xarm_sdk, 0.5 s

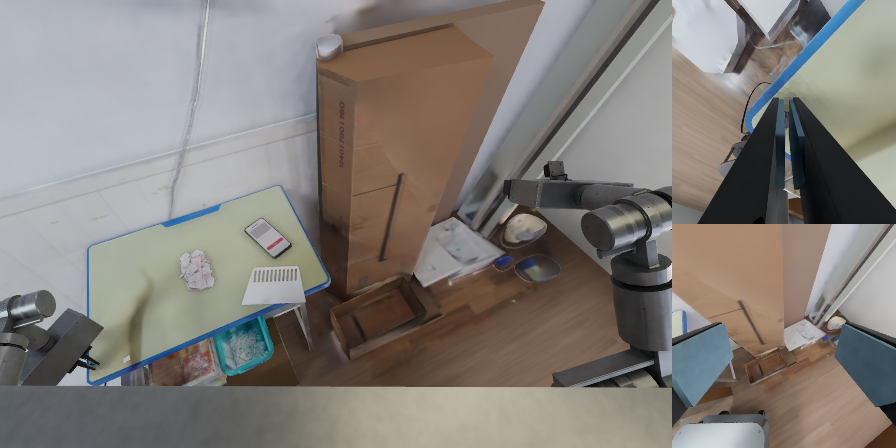R 542 -399 374, 76 0 -65, -2 -100 -2, 82. L 285 605 27, 0 -1 -100, 94 -34 0, 3. Base. Camera 73 0 851, 62 0 -79, 0 -100 0
right.set_servo_cartesian([541.5, -398.7, 373.8, -178.6, -49.4, -2.0])
right.set_gripper_position(850)
left.set_servo_cartesian([284.5, 605.0, 27.0, -179.9, 0.4, 70.2])
left.set_gripper_position(34)
base.move(0.0, 0.0, 0.0)

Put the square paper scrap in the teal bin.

right.set_servo_cartesian([541.6, -398.8, 373.5, -178.5, -49.3, -2.1])
left.set_servo_cartesian([292.5, 591.9, 25.2, -179.2, 0.4, 67.7])
left.set_gripper_position(0)
